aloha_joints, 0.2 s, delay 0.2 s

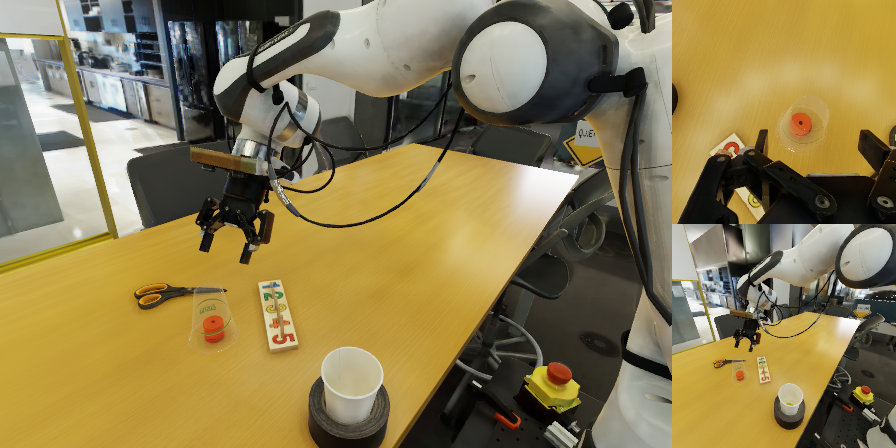R joints 14 30 -14 -89 41 102 57, 634 170 159, -20 56 -80, 95 32 -1, 88. Camera 112 459 516, 59 -68 -44, -74 -67 5
[0.244, 0.527, -0.245, -1.553, 0.717, 1.779, 0.996, 1.00]

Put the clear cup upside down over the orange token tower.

[0.261, 0.534, -0.257, -1.548, 0.703, 1.796, 1.003, 1.00]
